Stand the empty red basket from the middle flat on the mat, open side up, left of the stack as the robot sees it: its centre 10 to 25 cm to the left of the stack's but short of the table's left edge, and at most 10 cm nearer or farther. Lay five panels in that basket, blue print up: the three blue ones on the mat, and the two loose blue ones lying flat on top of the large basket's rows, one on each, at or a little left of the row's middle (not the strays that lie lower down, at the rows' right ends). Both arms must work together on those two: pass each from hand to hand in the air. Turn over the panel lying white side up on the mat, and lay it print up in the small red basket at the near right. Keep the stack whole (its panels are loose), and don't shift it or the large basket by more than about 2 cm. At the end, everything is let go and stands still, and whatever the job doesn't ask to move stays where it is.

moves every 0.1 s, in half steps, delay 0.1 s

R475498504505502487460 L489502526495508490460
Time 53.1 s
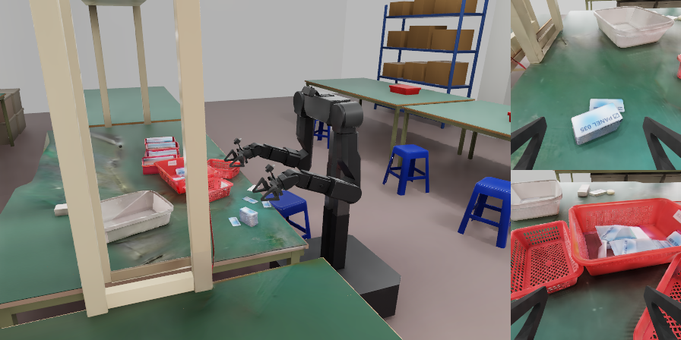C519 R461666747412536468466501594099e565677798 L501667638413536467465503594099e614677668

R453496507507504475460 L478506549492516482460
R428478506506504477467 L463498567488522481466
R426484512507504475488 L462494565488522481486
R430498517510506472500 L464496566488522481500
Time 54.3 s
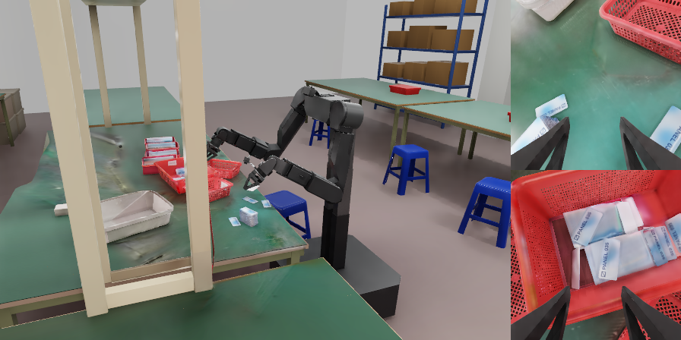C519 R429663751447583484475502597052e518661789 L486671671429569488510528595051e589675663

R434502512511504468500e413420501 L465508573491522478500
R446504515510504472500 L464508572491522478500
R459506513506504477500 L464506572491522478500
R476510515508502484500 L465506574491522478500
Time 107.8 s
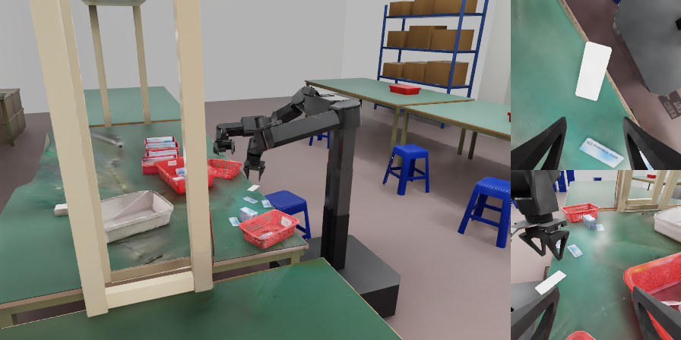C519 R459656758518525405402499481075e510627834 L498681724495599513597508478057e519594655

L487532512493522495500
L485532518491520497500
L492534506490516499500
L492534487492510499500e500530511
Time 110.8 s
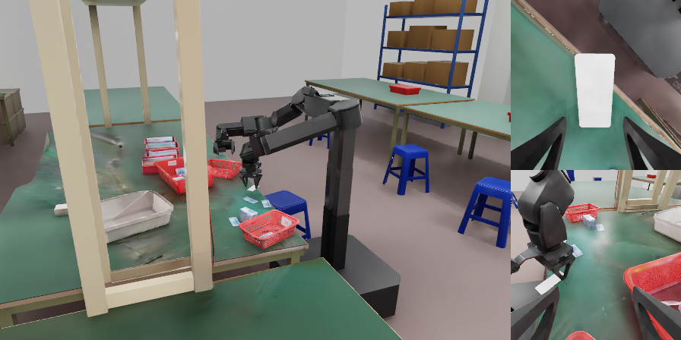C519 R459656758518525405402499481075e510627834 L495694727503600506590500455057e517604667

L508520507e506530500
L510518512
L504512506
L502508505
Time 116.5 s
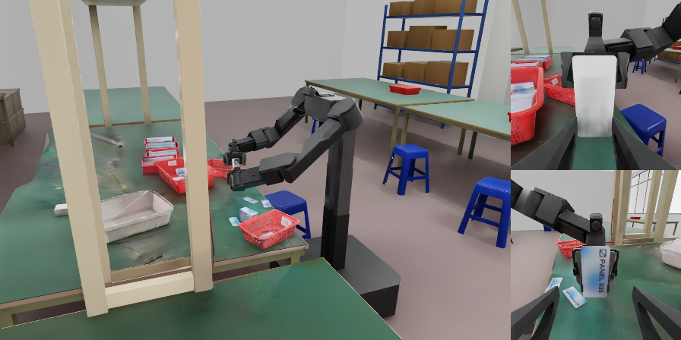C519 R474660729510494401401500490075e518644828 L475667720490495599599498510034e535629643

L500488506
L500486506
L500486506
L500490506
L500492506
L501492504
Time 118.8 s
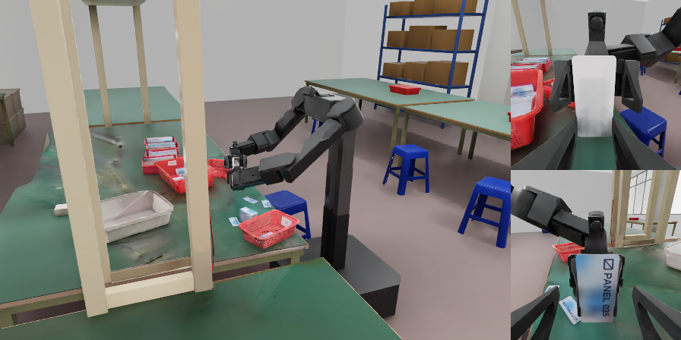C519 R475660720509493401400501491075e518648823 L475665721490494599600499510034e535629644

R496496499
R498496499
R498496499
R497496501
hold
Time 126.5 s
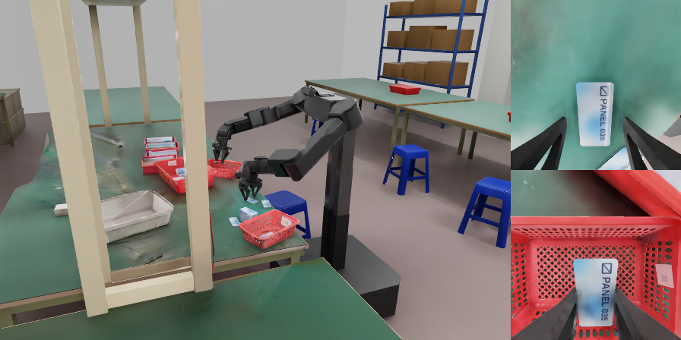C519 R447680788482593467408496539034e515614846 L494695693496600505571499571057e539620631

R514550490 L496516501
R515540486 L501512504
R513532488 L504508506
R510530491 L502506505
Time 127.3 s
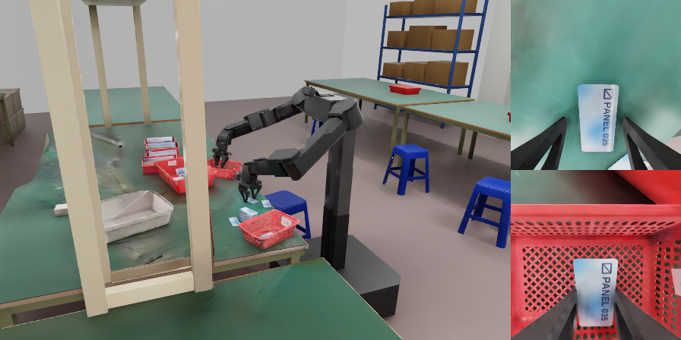C519 R446688789482593467408496539034e514617844 L493697693496600505570500571057e538620632

R513530488 L502508505e494494506
R515524488 L504512506500500500470
R515518488 L504508506500498500469
R513516488 L506508502501500498481
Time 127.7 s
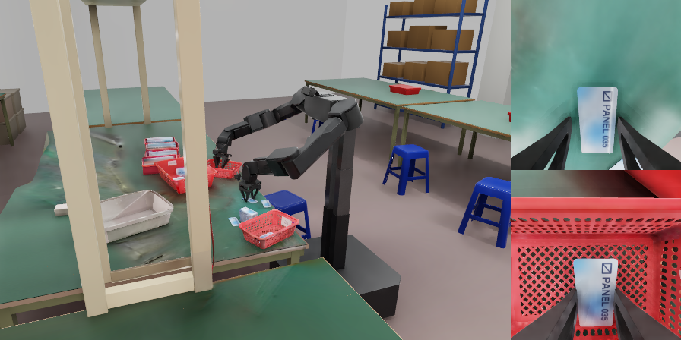C519 R447690789482593467408496539034e514618844 L492697694495600505570500571040e537619632

R513514488 L507508498501500498493
R513514488 L505508498500498500493
R510512491 L505508498500498500493
R505504493 L507508498
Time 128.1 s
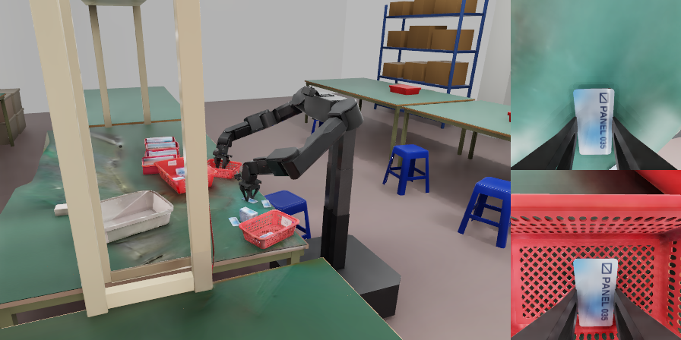C519 R448692788483593467408497539034e514619843 L492697694495600505570500571034e537619633

R501502496 L507508498
L507508498
L507508498
L506508500
L506508500
L507508498
L507508498
R500498500500502500516 L503480499
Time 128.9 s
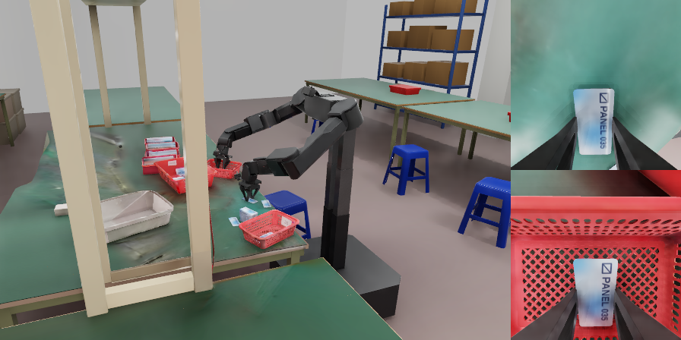C519 R448692787484593467408498538034e514620843 L492697694495600505570500571034e537619633

R500496500500502500516 L500450500
R500478500499500502513 L496424499
R498460499 L489406494
R497440497 L495422466502500505490
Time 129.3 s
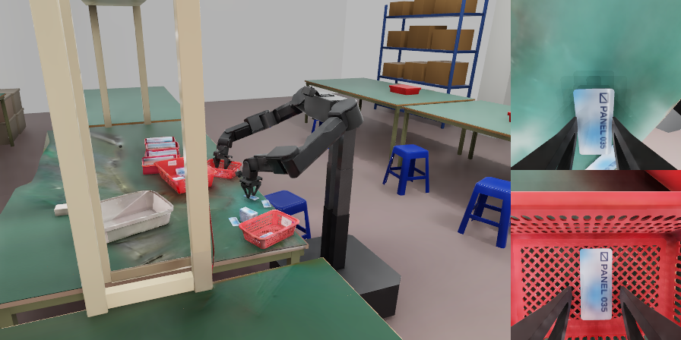C519 R449692787485593467408498539049e514619843 L494691694497600504571499571034e538616631

R489424500 L509446446
R483416507 L519466428e538452441
R480410501498500506500 L520468426501500503490e540450442
R484414498498500506500 L518470426
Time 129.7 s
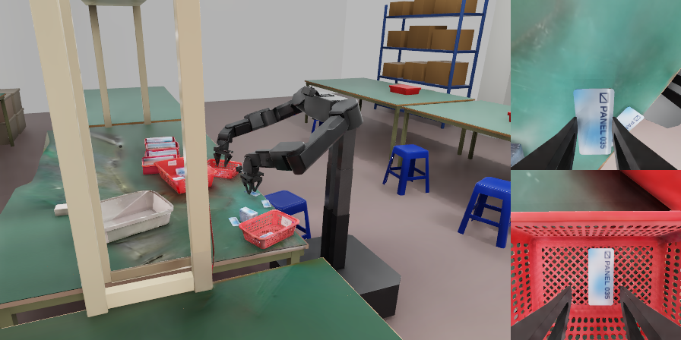C519 R450685787487594467408500538049e515617845 L495684686497600505570498571034e542610624

R485418501498500506500 L526478428
R487416502498500506500 L528482427502502501490
R487414502497500508500 L524478428
R487426500497500508500 L520476426
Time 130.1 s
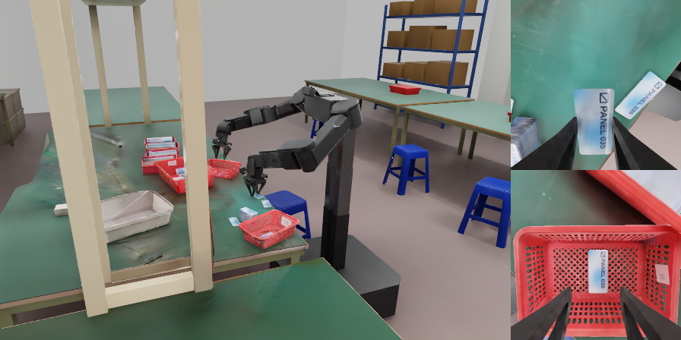C519 R449673786487594467408501539049e515612847 L499681672496600505572500569034e550604614

R489438500 L521476429
R491452501 L523476430500500500490
R493460502 L523478430
R494468504 L519478428
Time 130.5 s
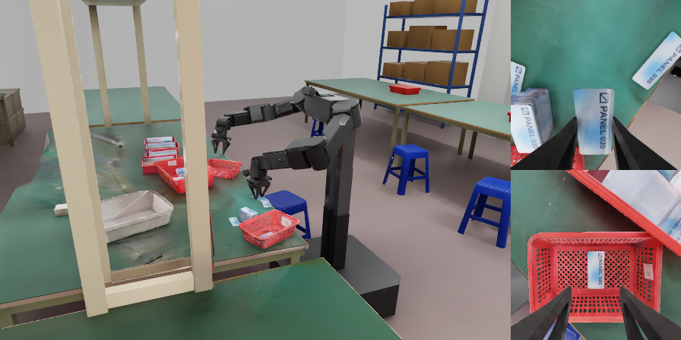C519 R448665786486593466408500538049e515609848 L504678656496600505573499569034e560599607

R495474502 L521478425
R495476502 L518480419499498502490
R495476502 L518480419
R495476502 L516480419
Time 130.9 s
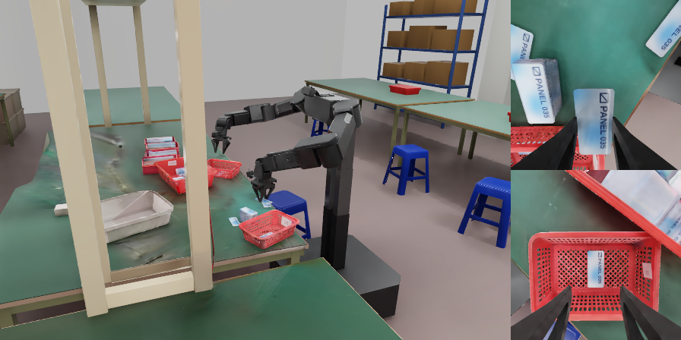C519 R448664786486593467408500538049e515609848 L509676644497600506574498567034e569595602

R495476502 L517478417
R495480502 L517478417
R497490501 L517480417
L517482417497498503490
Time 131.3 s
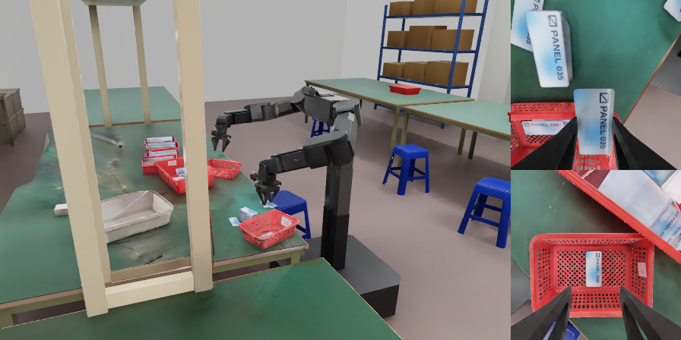C519 R447661787484593466408498539049e515608849 L513673631497600507574498567034e578591598

L517484417497498501504e545492488
L517494417e538500490
L512506419498494506490
L516534438
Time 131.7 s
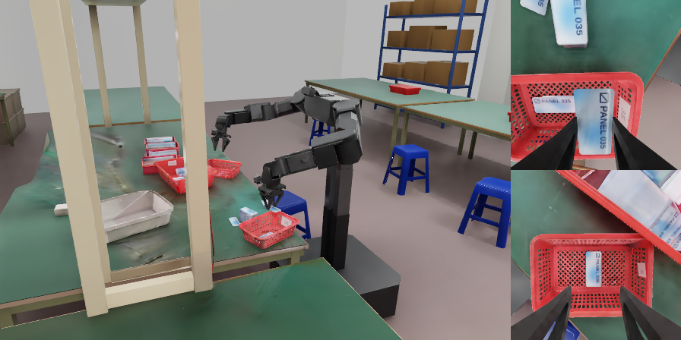C519 R447661786484593466408498539049e515608849 L516672618497600506575498566034e583590597

L513550452499496502490
L507556475
L500550487498498499504
L492542504500502500490
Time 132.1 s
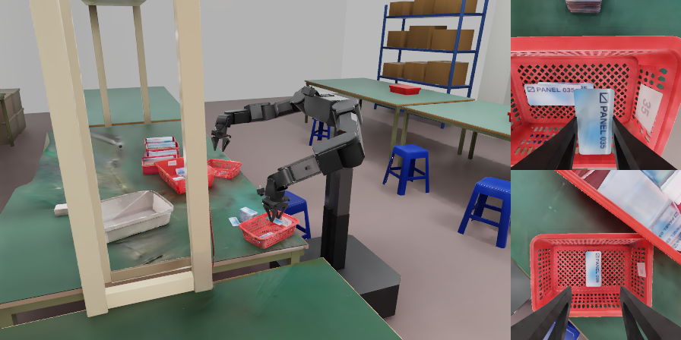C519 R447661787484593466408498539049e515608849 L520681608496600505574499567034e585593596

L491524507502502501493
L498520499500500500493
L499520497499500502493
L499524502
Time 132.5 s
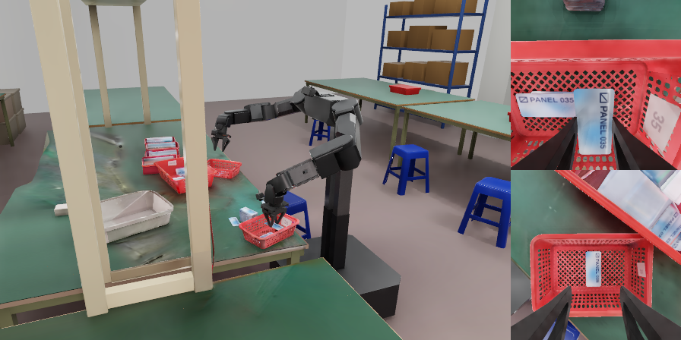C519 R447661787484593466408498539049e515608849 L519687608496600506575499566034e582596597

L498520506
L497516503
L497514501
L499516502
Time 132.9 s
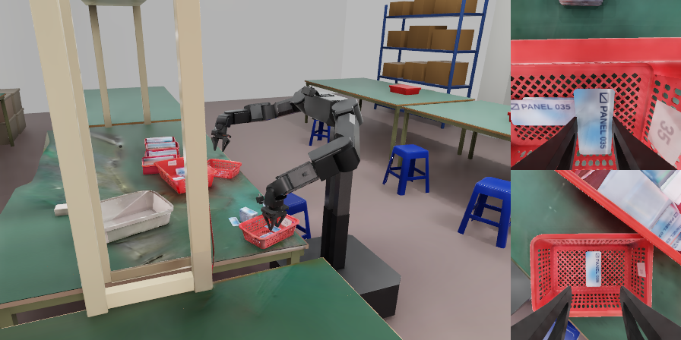C519 R447661787484593466408498539049e515608849 L519691608496600506575499566034e581598598

L497516501
L499510504
L499504502
hold
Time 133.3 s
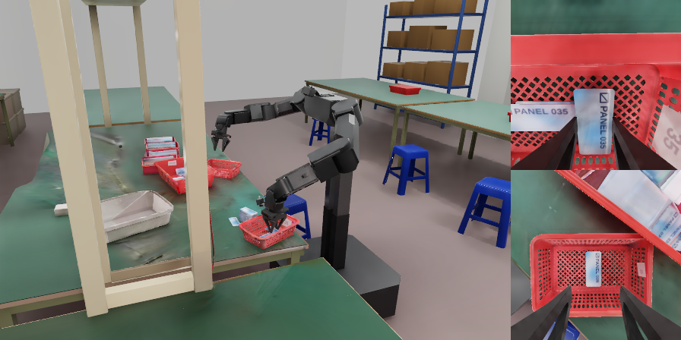C519 R447661787484593466408498539049e515608849 L519693608496600506575499566034e580599598

hold
hold
hold
hold
L497500503
L497500503
L497500503
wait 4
L500498500498500499516
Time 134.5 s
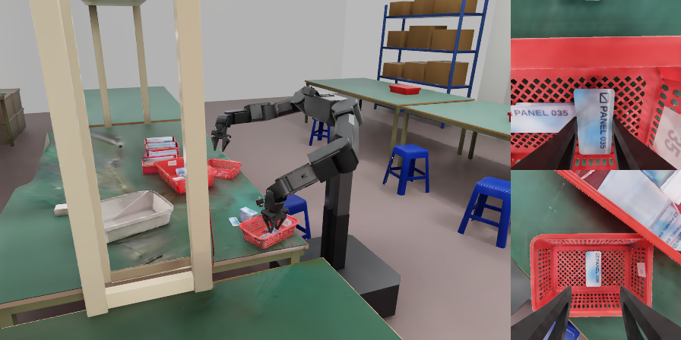C519 R447661787484593466408498539049e515608849 L519694608496600506575499566034e580599598

L500496500498500499516
L497468501500506500512
L496442499502510501500
L487418493501510503500
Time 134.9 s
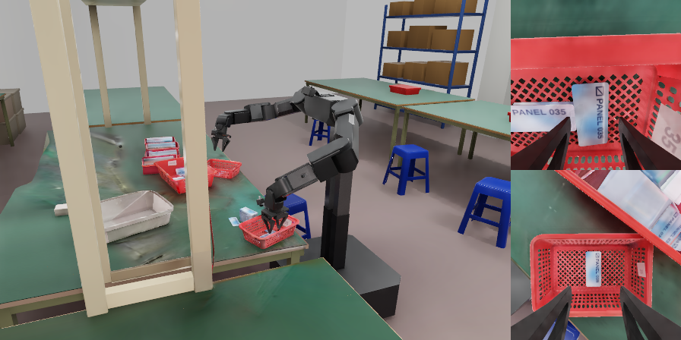C519 R447661787484593466408498539049e515608849 L519692609498600505577499564048e580598598

L492412487501506504500
L494418500501508504500
L494424517503512503500
L489442543503514503500
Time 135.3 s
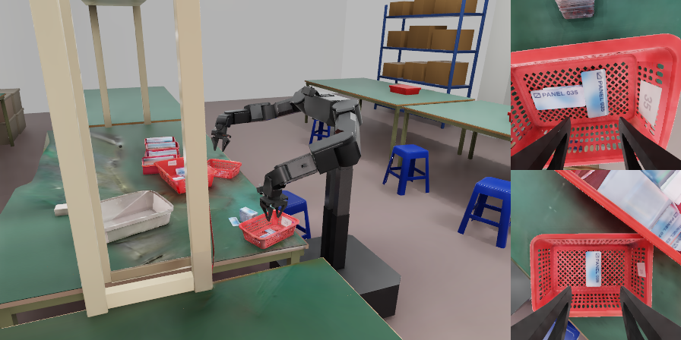C519 R447661787484593466408498539049e515608849 L518678609499600505582499557048e582592597

L490458558501512504500
L495480575503514503500e500510500
L494490581506514502500e493516502
L492502586506512502500
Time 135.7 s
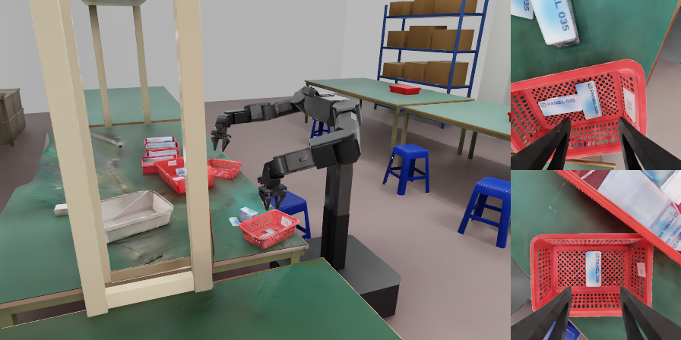C519 R447661787484593466408498539049e515608849 L517672617498600503586500551048e582590597

L496508588504514501500
L499508587504514501500
L500510583504514499500
L502510584504514499500
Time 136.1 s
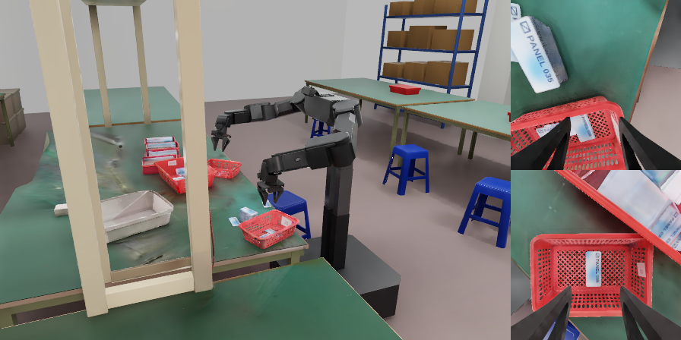C519 R447661787484593466408498539049e515608849 L515674633497600505590500544048e578593599

L501510581503512499500
L503510582503514499500
L503512582503514499500
L505514580503514499500e468536518
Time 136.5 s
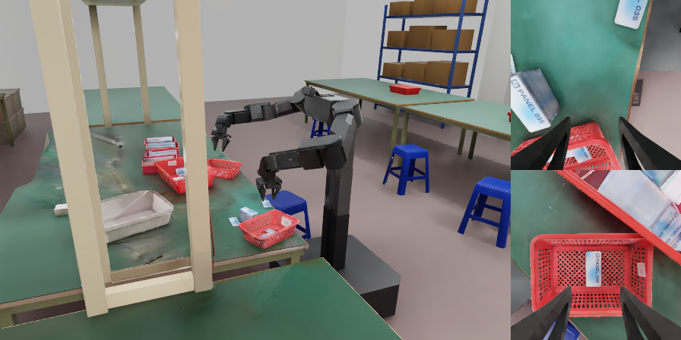C519 R447661787484593466408498539049e515608849 L514675648497600506593500537048e571597601

L506514579501514498500e467536520
L501512581504512501500
L492504580503512503500
L498510578502512501500
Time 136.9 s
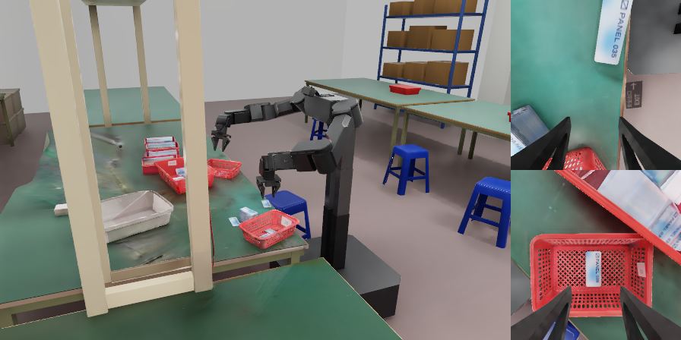C519 R447661787484593466408498539049e515608849 L514679662499600506596500529048e563603606

L500518577503514499500
L502512547502508501500
L504522531500506500500
L505530523501508498500e481512517
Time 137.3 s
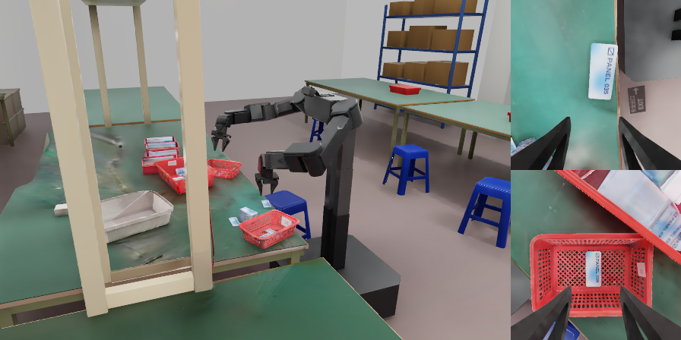C519 R447661787484593466408498539049e515608849 L513681674497600507597501523048e556607611

L506536530501508496500e475516523
L501522515
L502522501499502497500
L501526492
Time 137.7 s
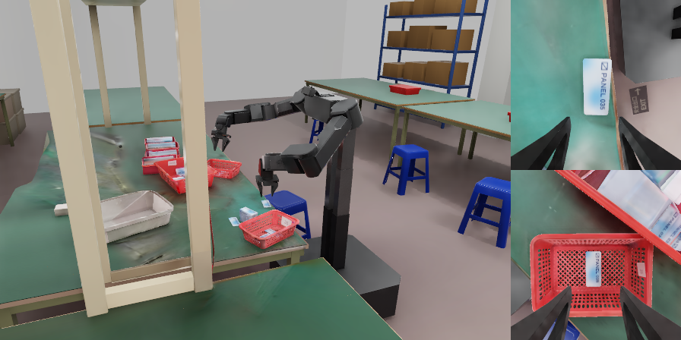C519 R447661787484593466408498539049e515608849 L514685679498600507598500518048e553609614

L502530494
L503524497498502499500
L501520496
L503520499
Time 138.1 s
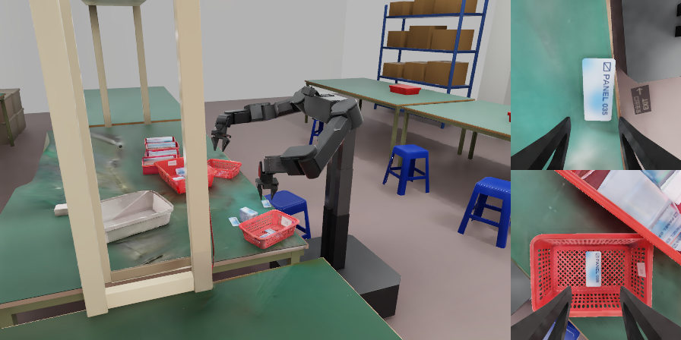C519 R447661787484593466408498539049e515608849 L513689678498600507599501516048e552611615

L503522499501500498500
L503522497
L502514494
L502508494
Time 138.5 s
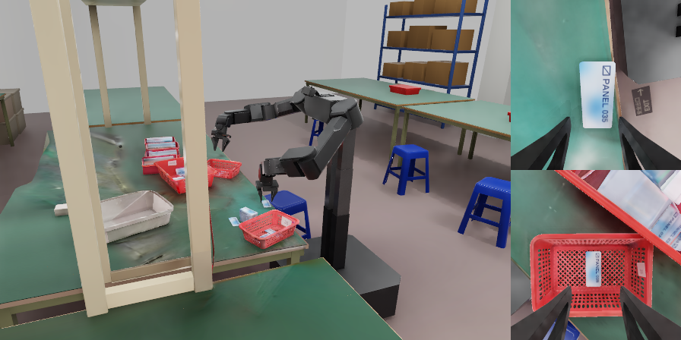C519 R447661787484593466408498539049e515608849 L513692678498600507599501515048e552613615

L501504498
L501504498
L501504498
L501504496
L503504499
L501502498
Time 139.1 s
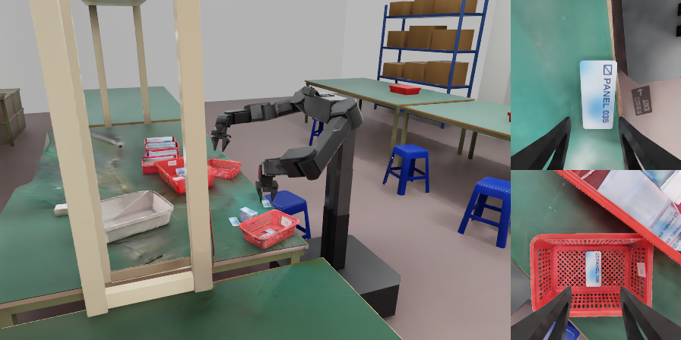C519 R447661787484593466408498539049e515608849 L513693678498600507599500516048e552613615

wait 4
L503506503
L507512509
L507514509
L506514508
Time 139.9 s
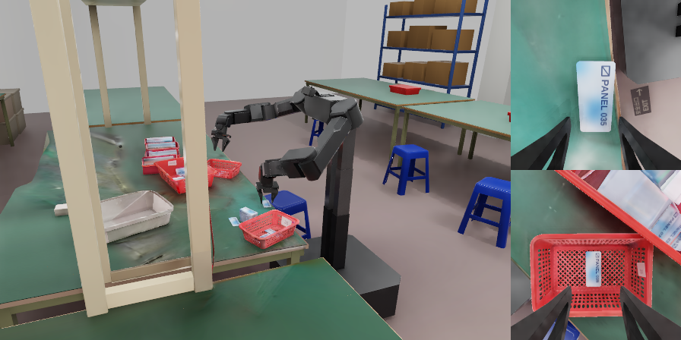C519 R447661787484593466408498539049e515608849 L514694679499600507599500516048e552614615

L501514503
L500518500
L500518500
L500514500
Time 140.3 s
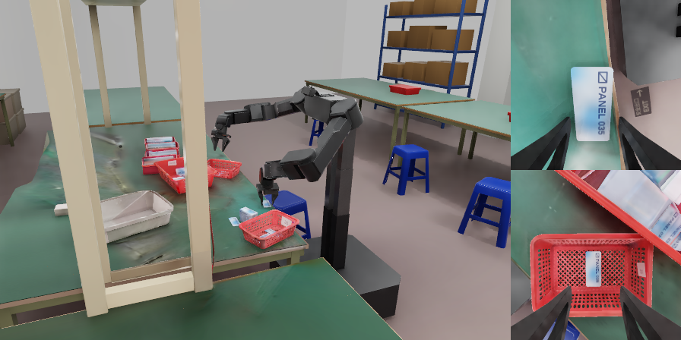C519 R447661787484593466408498539049e515608849 L514697679499600507599500516048e552615616

L500512500
L500512500501500498478
L500512500501500498478
L503512499498500499487
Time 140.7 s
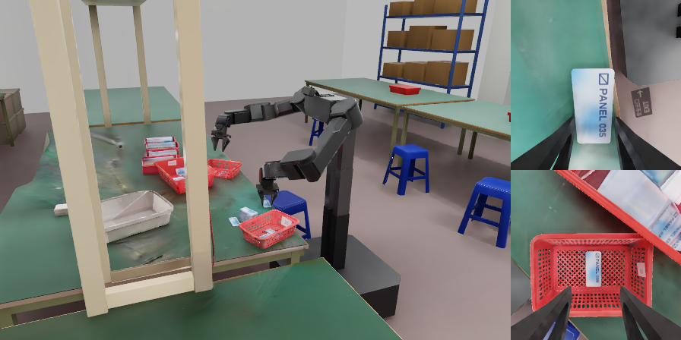C519 R447661787484593466408498539049e515608849 L514697679499600508599500515040e552616616

L503512497498500499493
L503512497498500499493
L503512497498500499493
L503512497
L503512497
L503512497
L503512497
L503512497
L503512497
L503512497
L503512497
L501484496
L497454497
L496428499500496500490
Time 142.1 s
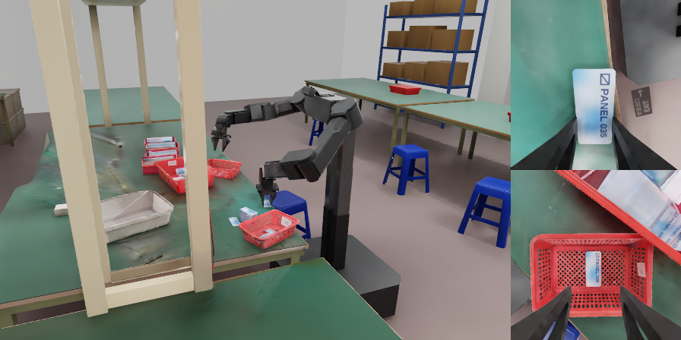C519 R447661787484593466408498539049e515608849 L514697679499600508599500515034e552616616

L487412500501496504490
L491410495501492504490
L491412495502490505504
L492420476502490505500
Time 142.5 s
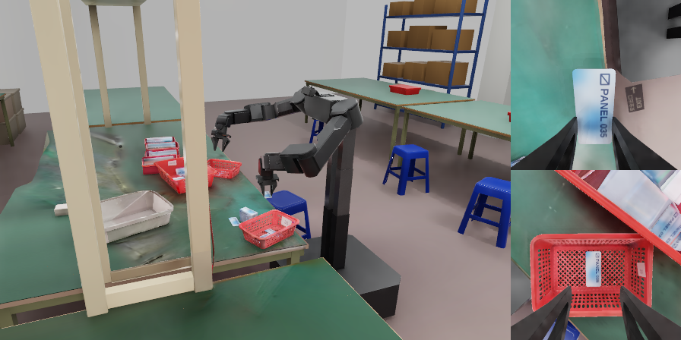C519 R447661787484593466408498539049e515608849 L515683680502600506598497519034e552608614

L492430457502488505490
L492452433501486504490
L493466425501486504490e544452465
L492480423501486504490e543458469
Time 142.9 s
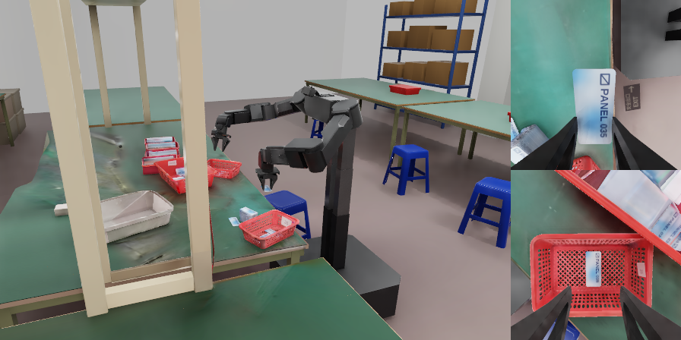C519 R447661787484593466408498539049e515608849 L514673672500600508596498526034e558602608

L491490414497488503490
L495500413497486501490
L494502411497484501490
L492498410497486503490
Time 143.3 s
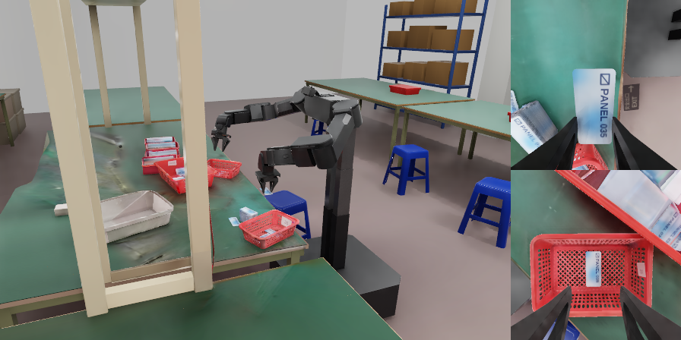C519 R447661787484593466408498539049e515608849 L514672661499600509595498532034e564597604

L490496409495486502490
L488494409497486503490
L488496409497486503490
L490496405497484503490
